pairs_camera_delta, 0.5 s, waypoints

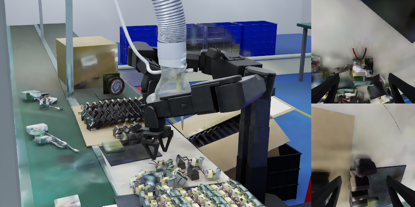R -7 91 1967, 11 99 5, 42 0 -91, 74. L 13 183 1713, 9 96 26, 50 -27 82, 81. Camera 728, 0 -96 -29

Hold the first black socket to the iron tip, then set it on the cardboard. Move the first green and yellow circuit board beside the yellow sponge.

R: position x=-1 y=+1 z=-3 rotation rx=+0.0 ry=-0.2 rz=+0.4 grip=-1 | L: position x=+2 y=+9 z=+2 rotation rx=-0.8 ry=-0.1 rz=-1.5 grip=-6
